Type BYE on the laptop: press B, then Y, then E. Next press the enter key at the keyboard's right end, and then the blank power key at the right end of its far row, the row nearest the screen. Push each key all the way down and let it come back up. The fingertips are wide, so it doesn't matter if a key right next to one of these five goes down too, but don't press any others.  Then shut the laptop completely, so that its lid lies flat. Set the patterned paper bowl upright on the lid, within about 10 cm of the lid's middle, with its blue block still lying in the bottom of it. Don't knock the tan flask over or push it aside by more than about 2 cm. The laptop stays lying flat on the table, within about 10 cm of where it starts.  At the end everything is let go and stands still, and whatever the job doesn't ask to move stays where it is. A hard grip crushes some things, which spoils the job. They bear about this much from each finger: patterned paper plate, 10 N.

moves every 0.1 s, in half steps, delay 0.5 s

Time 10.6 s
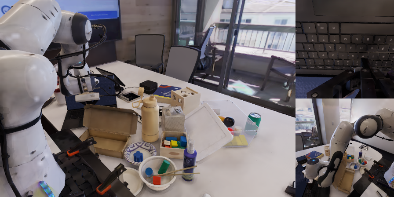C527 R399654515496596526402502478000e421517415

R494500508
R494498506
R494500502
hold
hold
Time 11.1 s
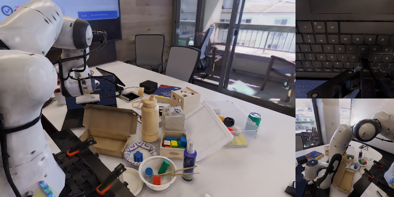C527 R399658516496596526402502479000e420521416

hold
hold
hold
hold
hold
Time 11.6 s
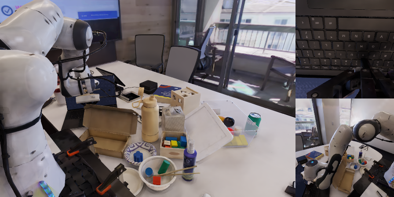C527 R398658517495596527403501477000e420521416

hold
hold
hold
hold
R500502500
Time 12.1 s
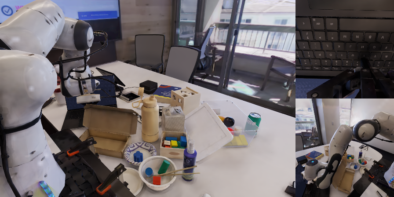C527 R398658517494596526403500477000e421522416

R500506500
R500510500
R500512500
R500512502
R502512504
R502512506
R502512506
R500512506
R500512506
R500516504
R500520504
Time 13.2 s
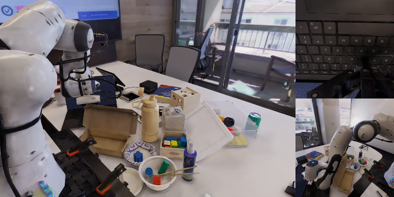C527 R398660516494596526403500477000e421523416

R500520502
R500520502
R500506500
R500494500
R498480500
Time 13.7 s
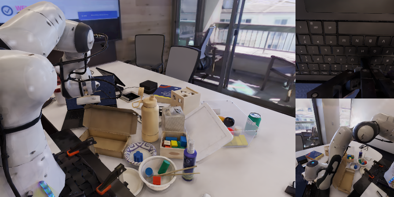C527 R398660517494596526403500477000e421524416

R498466498
R490456497
R484450493
R467456482
R454466473
R442478466
R438484464
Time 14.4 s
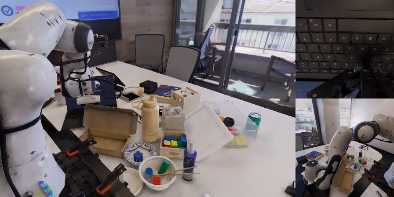C527 R398659518494596527403500477000e421523416

R452498469
R468508474500506498500
R489512481500506496500
R503514488502506498500
R508508495502506498500
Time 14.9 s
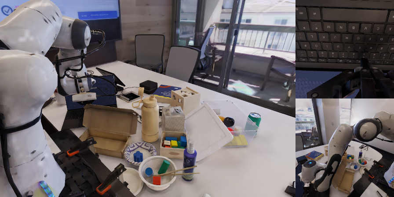C527 R390655517492596527403499475000e418521416

R508504497504506498500
R506500498504506498500
R504498500504506500500
R502498500504504500500
R502498500504504500500
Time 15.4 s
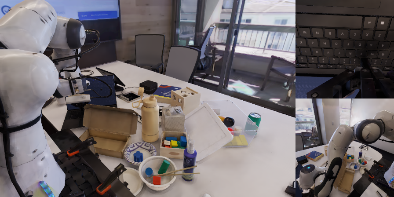C527 R383657514493597525403499475000e414521416

hold
hold
hold
R502496498
R502496498
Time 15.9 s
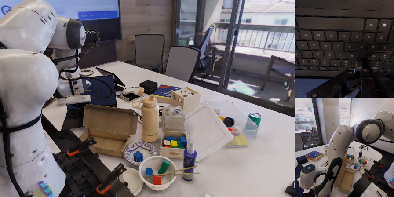C527 R384658514493596526403499476000e414521416

R502496498
R502496498
R502496498
R502498498
R502502498
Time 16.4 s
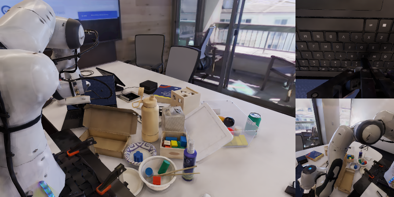C527 R384658514493596527403500477000e413521416

R500506498
R500508498
R500510500
R500512500
R500516502
R500518502
R500520504
R498522504
R498526504
R496528506
R496524508
R495520510
R495506512
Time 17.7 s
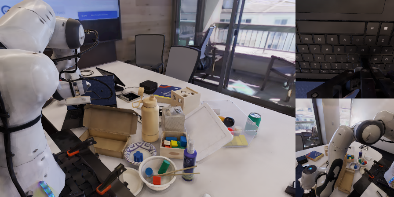C527 R385659513494596526403500477000e413521416

R495492512
R499478512
R503466510
R513456509
R524452504
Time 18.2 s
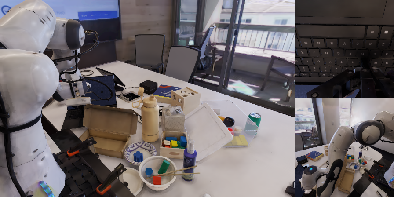C527 R385660512494596526403500477000e413521416

R558458504
R586468505
R616480507
R632488508496496502500
R640496511494496502500
R639502513494494502500
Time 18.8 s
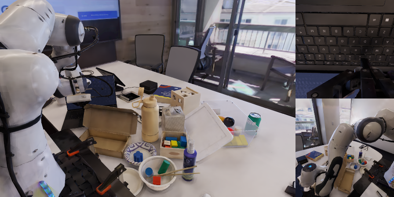C527 R386654515494596528402500478000e415518415

R625508516496494502500
R611514521496494502500
R581532523498494502500
R556550526498494504500
R525554524498494504500
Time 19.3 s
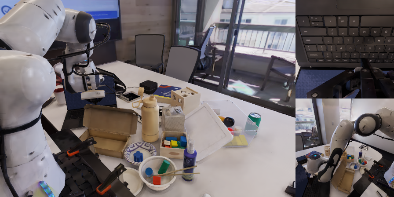C527 R410650517495596529402501480000e426515414

R507552522498496504500
R497538522
R497524520
R499516520
R499512518
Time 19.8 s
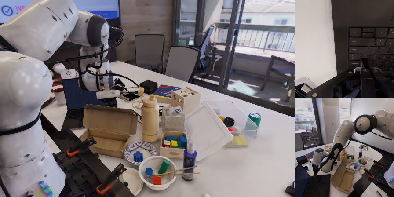C527 R430652518496596527402502479000e437517412

R499512516
R499512516
R499510516
R503506514
R505502512
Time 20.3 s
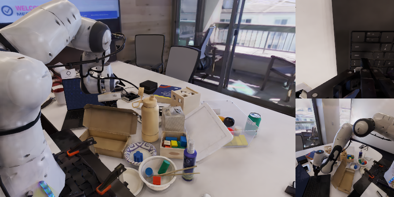C527 R431656519495596527402501479000e438522413

R506500506
R504498502
hold
R496496498
R496496496
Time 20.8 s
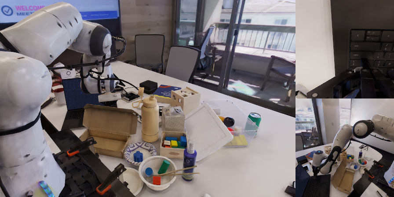C527 R430658520494596526403500477000e439525413

R498498496
R500498496
R500498496
R500498496
R500498496
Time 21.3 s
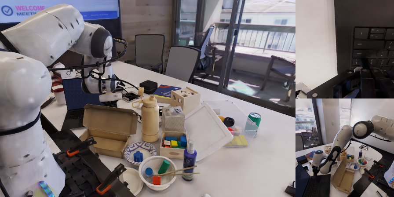C527 R431658521494596527403500477000e439526413

R500498496
R500502496
R500504496
R500508496
R500510496
R500514498
R502516498
R502516500
R502518502
R504518504
R504518504
R504520506
R505520508
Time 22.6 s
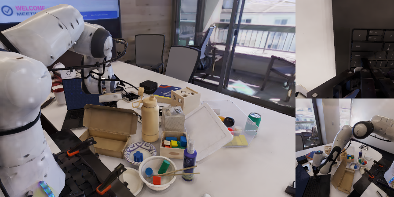C527 R430659520493596526403499477000e439526413

R505518510
R505518508
R505506510
R505492510
R505478510
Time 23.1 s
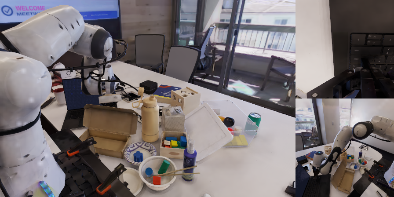C527 R430660519493596525403499477000e439526413

R505466510
R505458516504500498500
R503454518506500500500
R498464528506500500500
R496474536508500503500
R495486546510500503500
R496494556512500503500
R497512554512500505500
R497530550510500505500
R498540538508500503500
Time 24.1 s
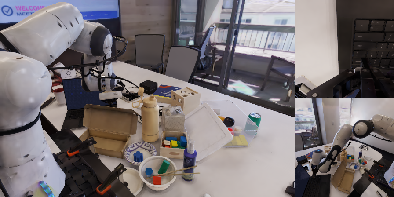C527 R430654523494596528403500477000e439525413

R500540528506500502500
R501530522
R499518522
R499508520
R497504518
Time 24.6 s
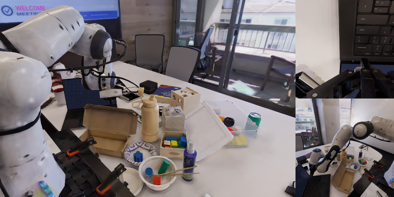C527 R430653529493594533403500477000e439528414

R497504516
R497506514
R497506512
R499506510
R500504506
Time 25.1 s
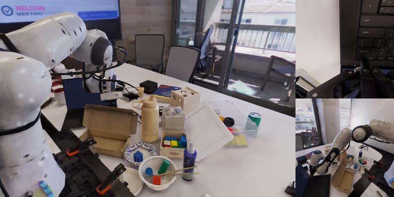C527 R430657531492594533403500477000e438533414

hold
hold
hold
hold
hold
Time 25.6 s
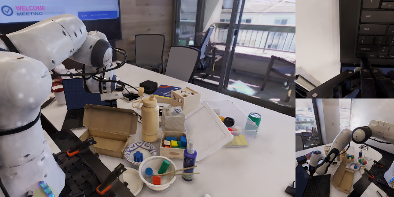C527 R430657532492594534403500477000e438534414

hold
R500502498
R500504498
R500508498
R500512498
R500514498
R500514500
R502512502
R502512504
R502512504
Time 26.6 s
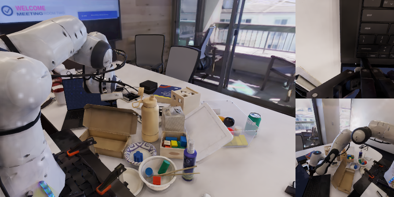C527 R430658533492593535403500477000e438535414

R500510504
R500510504
R500510502
R500510500
R500510500
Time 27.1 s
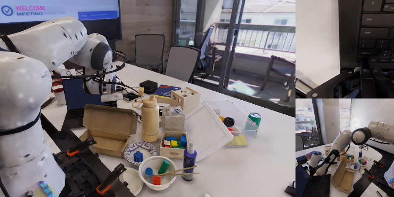C527 R430660532492594534403500477000e438537414

R500510498
R500510498
R500508498
R500508498
R500510496
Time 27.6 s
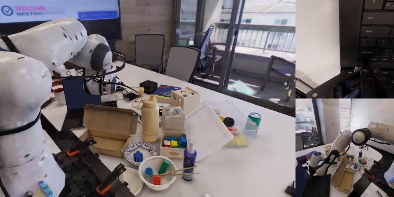C527 R430660533492593535403500477000e438537414

R500508496
R500508498
R500508496
R500508498
R500498494
R501488492
R497456488
R495424484
R479380489
R465344490500502500500
R450316493
R440304490498504500500
R437302484
R439306480494504500500
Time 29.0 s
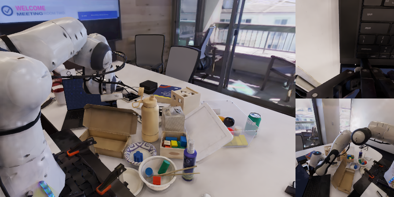C527 R429657534492593536403500476000e437535414

R439322486494504500500
R440340492494504500500
R437378510494504498500
R432406530496506498500
R435444544496506498500
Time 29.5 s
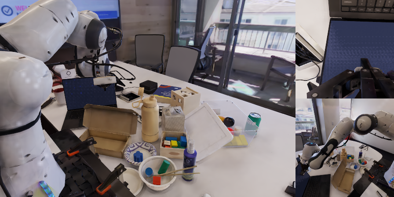C527 R419628540490591540403500475000e434517413

R440470556498506498500
R463508552498506498500
R481538547500506498500
R498560534500508498500
R509568523500508498500
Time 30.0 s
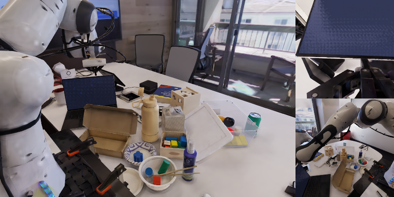C527 R405603545489591540403500475000e428505411

R516554507498506498500
R516536499498506496500
R519512479496506496500
R522494463494504494500
R528480434492504494500
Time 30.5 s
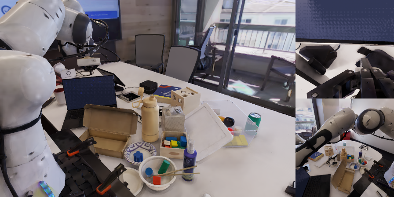C527 R396607551489591539403499474000e422514414

R536474402490504493500
R547474359483504491500
R557476325477506490500
R563488300473506488500
R566502286471506488500
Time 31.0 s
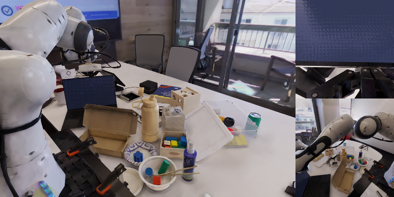C527 R396615550489592537403498475000e422519415

R566524282469506488500
R566540286467504488500
R563562300461504485500
R558578313457504483500
R553590335449504483500
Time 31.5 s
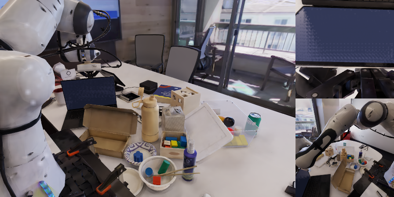C527 R400613536490594531403498475000e425505411

R547590355445504480500
R542592380445504480500
R536600404445504480500
R529606428445504480500
R525612446447504481500
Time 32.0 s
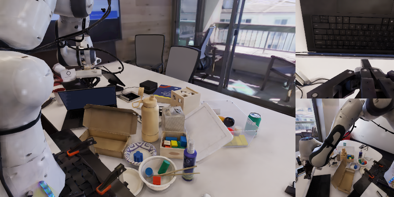C527 R406623509494599513403497475000e428494405

R522602463455504481500
R519592477461504483500
R519572487475504488500
R516554493485504491500
R518536499492504494500
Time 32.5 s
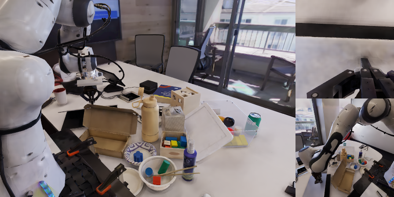C527 R411640490502598480403497475000e427502409

R518520501496502494500
R518510501496502494500
R518506501498502494500
R518508501498502494500
R518512501
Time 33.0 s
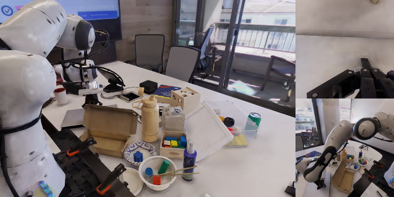C527 R411656485507592462403498476000e423521416

R518512501
R518512501
R518512501
R518512501
R518512501
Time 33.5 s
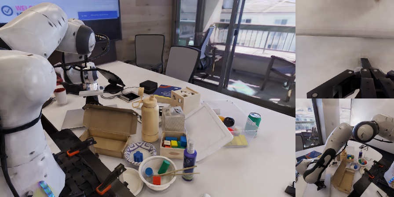C527 R411659485507592461403498477000e422524416

R518512501
R518512501
R518512501
R518512501
R518512501
R518512501
R518512501
R518512501
R516506503504502496500
R516498505508504499500
R513478509512506499500
R513456513516506501500
R513424509518514503500
R516390503518524503500
R518360495518538505500
R519344487516550507500
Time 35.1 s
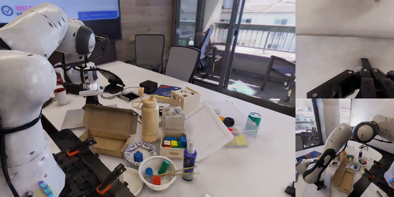C527 R411659485507592461403498477000e422524416

R522340471513566511500
R527342460511578513500
R536350442505592514500
R545356429499604518500
R554368411493614520540
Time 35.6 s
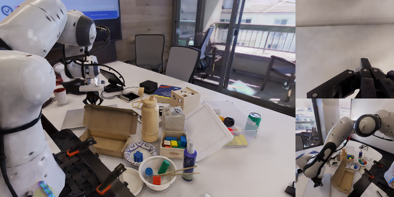C527 R411649492499596471401495487000e426515414

R560378400489620519540
R565394384483626519540
R568404374479628521532
R571420364475630522523
R575432360473630522514
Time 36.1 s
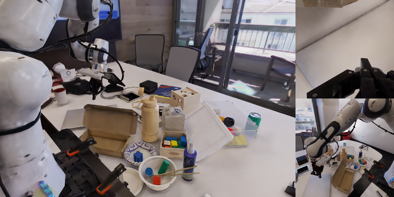C527 R414624492474595484409481537001e435494404

R577446355468632524505
R577454353466632526500
R575464352464632528500
R575470352464632532500
R573478352464632534500
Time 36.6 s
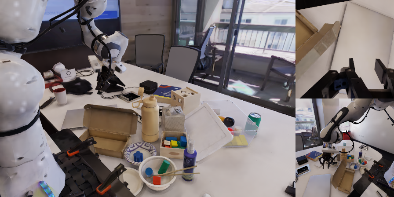C527 R426608480450586506466474590041e442476386

R573484352464632536500
R573492352465630540500
R571496354467630542500
R571502356471630546500
R569506358473630548500
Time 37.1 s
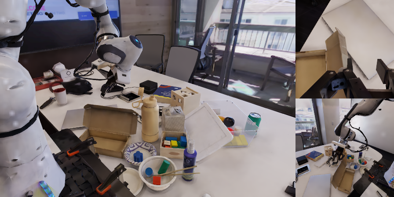C527 R440603463447577536548492588043e441465370

R569510362475630549500
R567514364479630551500
R563520366481630553500
R560526368485632553500
R556534369485630553500
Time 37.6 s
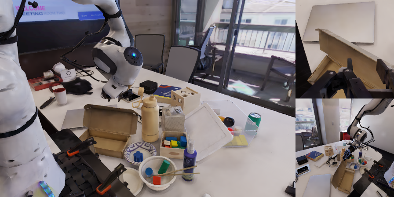C527 R455604443466573559594524525043e437459359

R554540371487628553500
R546552375489620551500
R542564380489614551500
R531576390487602547500
R522584399485592545500
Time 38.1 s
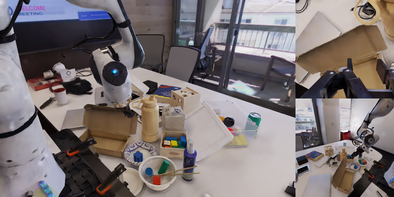C527 R468610424496574567570550449043e437458355

R513584417485576539500
R506584432484564535500
R499578446484550529500
R495572456484538525500
R494560464485526521500
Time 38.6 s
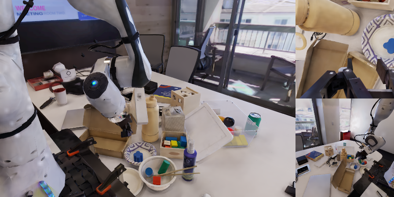C527 R477619406518581556504556418043e443460356

R492550467485516517500
R494534474487510513500e510522537
R494522476489506509500e496514534
R491510481492504507500
R487500485494504508500
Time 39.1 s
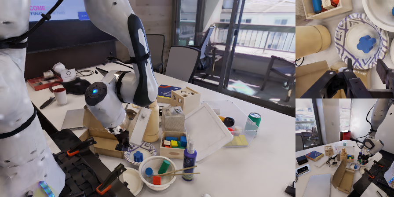C527 R479632398521588543468548418043e455467362

R489496483496504506500
R493494480496504506500
R496494476498504504500
R495494482
R493494488
